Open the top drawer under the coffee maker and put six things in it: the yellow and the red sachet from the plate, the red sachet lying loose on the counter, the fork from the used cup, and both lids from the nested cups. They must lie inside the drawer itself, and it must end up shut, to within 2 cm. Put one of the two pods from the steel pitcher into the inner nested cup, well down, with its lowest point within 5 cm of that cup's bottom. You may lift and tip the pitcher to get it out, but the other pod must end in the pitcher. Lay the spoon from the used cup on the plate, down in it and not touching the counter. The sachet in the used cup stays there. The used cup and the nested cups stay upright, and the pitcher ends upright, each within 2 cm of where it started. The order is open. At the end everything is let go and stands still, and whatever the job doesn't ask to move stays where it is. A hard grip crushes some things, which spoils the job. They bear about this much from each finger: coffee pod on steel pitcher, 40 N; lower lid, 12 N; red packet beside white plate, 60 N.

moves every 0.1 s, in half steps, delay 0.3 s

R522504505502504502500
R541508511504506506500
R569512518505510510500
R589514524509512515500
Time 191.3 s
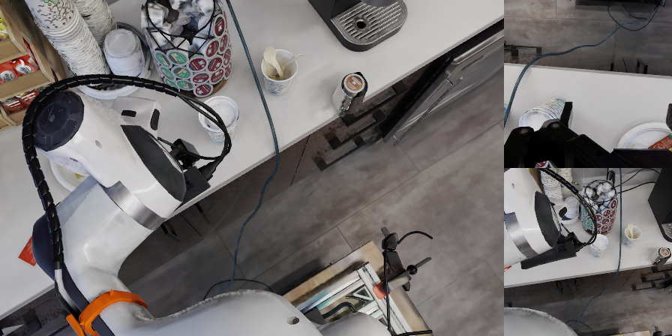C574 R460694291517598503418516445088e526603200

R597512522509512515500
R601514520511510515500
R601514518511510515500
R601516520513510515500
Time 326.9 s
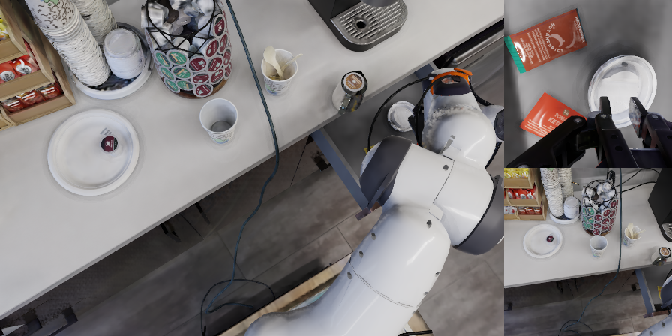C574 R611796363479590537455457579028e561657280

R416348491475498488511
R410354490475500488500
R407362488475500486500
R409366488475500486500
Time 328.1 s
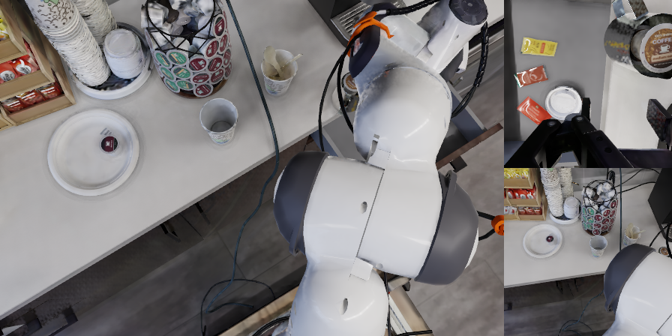C574 R570738366493599509444489582059e527621266

R476480504491504489500
R490484505493504492500
R494492508495504492500
R499498510497504492500
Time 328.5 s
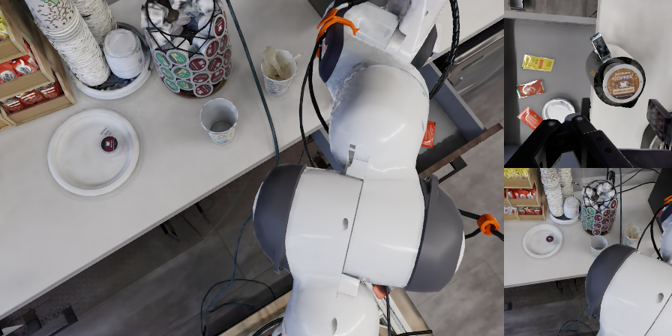C574 R560734366496600503443495582059e523618263

R499504510497504492500
R499508512497504492500
R499512512497504492500
R499514512497504492500
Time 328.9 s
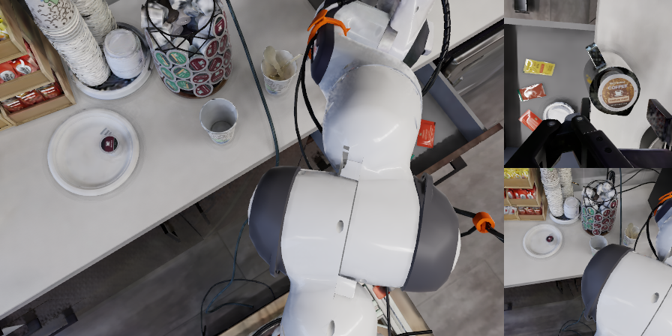C574 R558734366496600502442496582059e522618263

R501514514497504492500
R505512514497504492500
R507508516499504492500
R509504517499504492500
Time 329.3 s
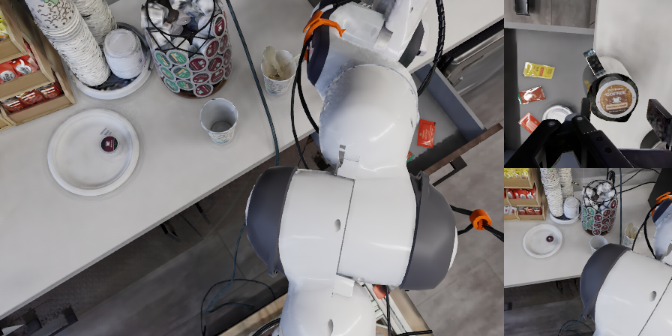C574 R556736365496600501442497582059e521618263

R511502517499504492500
R511500517499504492500
R511500517499504492500
R509500519500504494500
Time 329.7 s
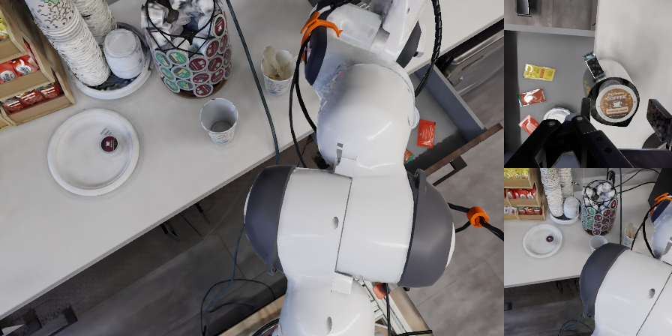C574 R555737365497600500442498582059e521619264

R507500516
R507500512
R508500506
R504500502
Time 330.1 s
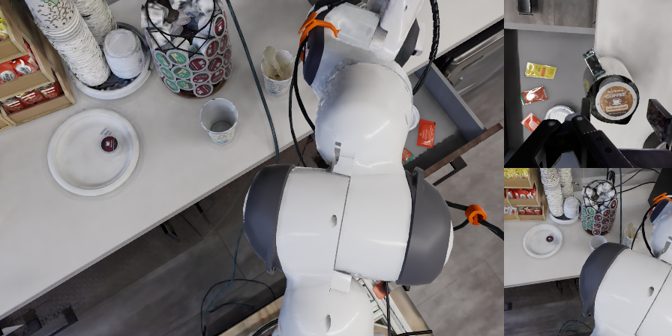C574 R556737366499600500444499583059e521619264

hold
hold
hold
hold
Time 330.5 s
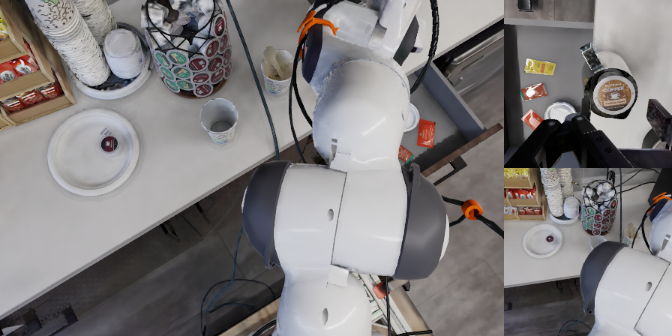C574 R557737367500600500444500583059e520620265

R498504500500506500500
R498508502500512500500
R500518504500522500500
R499526508500530500500
R499534510500532500500
R499538514502528500500
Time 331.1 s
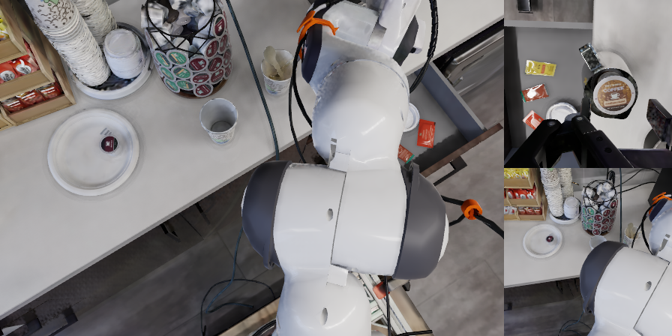C574 R557737367500600500448500585059e520621266

R497530514502520502500
R497526512504512502500
R497522512504506502500
R497516510504504504500
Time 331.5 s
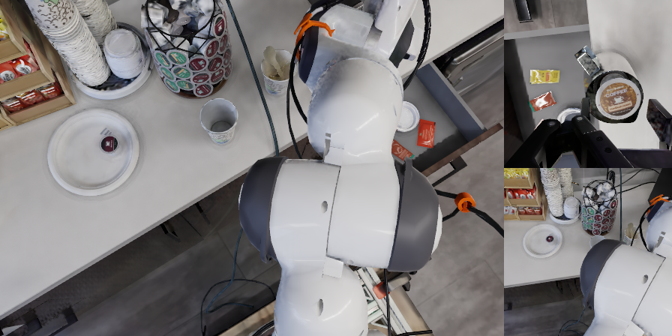C574 R557742367501600498460502592059e519622268

R495516508504504504500
R495516508
R495516508
R495518508
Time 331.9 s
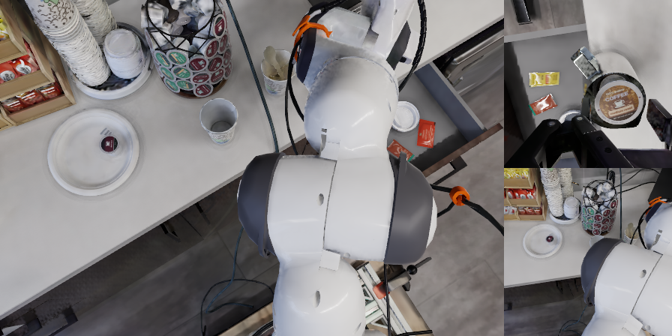C574 R557744368502600498462502592059e519624269

R495516508
R495516508
R494514508
R494514508
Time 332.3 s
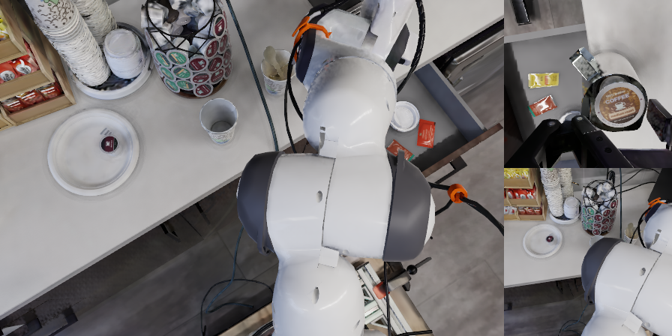C574 R557746368502600498462502593059e519624270

R494510508
R494508508
R494506508
R492506507
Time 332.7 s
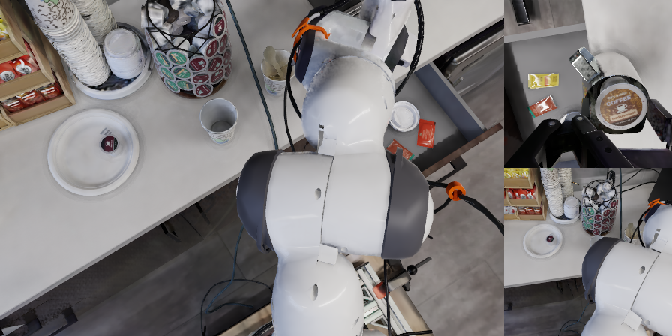C574 R558747368502600498463502593059e518625271

R494506506
R496504504
hold
hold
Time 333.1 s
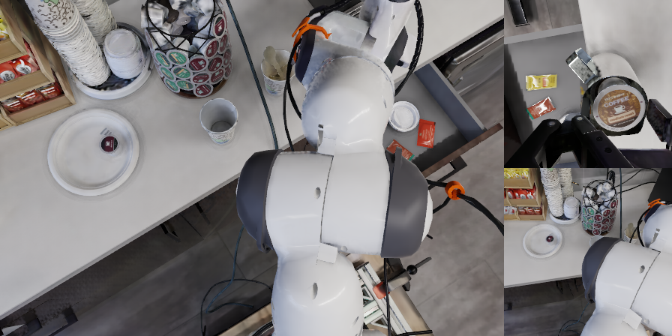C574 R557748369501600499464501593059e518625271

hold
hold
R502500498500498500488
R500500498500498500489
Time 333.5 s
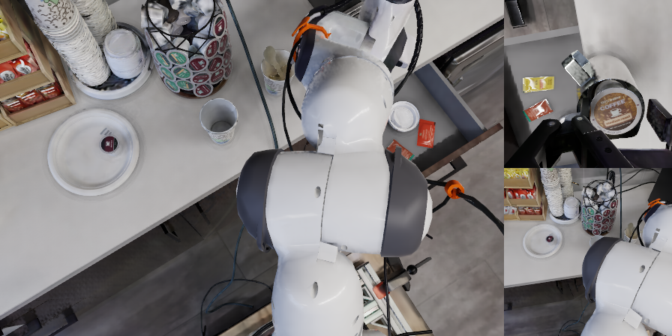C574 R557748369500600500463500593059e519625271

R500498498500500500491
hold
hold
hold
